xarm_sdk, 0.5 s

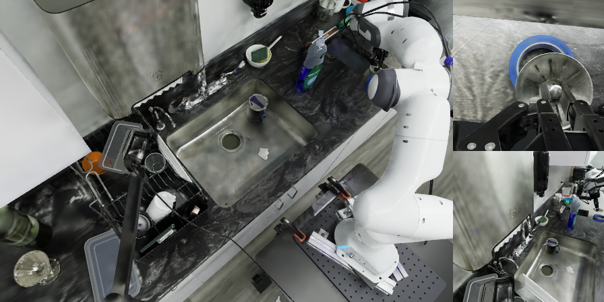R 408 -589 247, -42 -3 -91, -8 100 0, 15. Camera 139 476 1204, 35 -29 -89, -64 -77 0
arm.set_servo_cartesian([407.6, -588.8, 247.0, 179.9, -24.9, -175.2])
arm.set_gripper_position(146)

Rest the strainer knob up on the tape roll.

arm.set_servo_cartesian([371.6, -597.7, 190.5, 180.1, -24.9, -175.1])
arm.set_gripper_position(1)
